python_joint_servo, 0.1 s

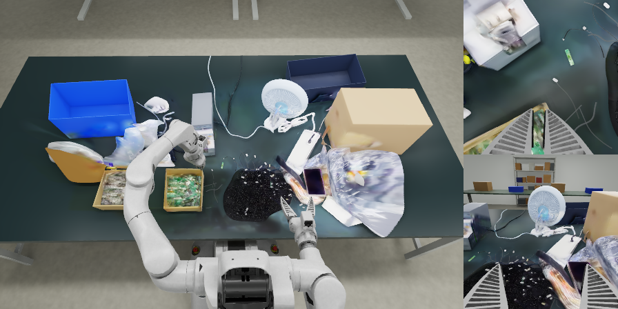R joints -143 3 9 -167 4 -24 6, 360 -261 233, 94 -1 -35, 0 -100 3, 119. L joints -20 34 100 -68 -105 72 12, 598 190 105, 14 -5 -99, -49 -87 -2, 16. Camera -126 37 1401, 52 -1 -85, -1 -100 1
right.servo_j([-2.493, 0.060, 0.151, -2.908, 0.067, -0.423, 0.101])
right.gripper.move(0.119)
left.servo_j([-0.356, 0.593, 1.750, -1.179, -1.836, 1.255, 0.214])
left.gripper.move(0.016)

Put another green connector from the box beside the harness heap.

left.servo_j([-0.428, 0.679, 1.841, -1.292, -1.495, 1.274, -0.181])
left.gripper.move(0.018)
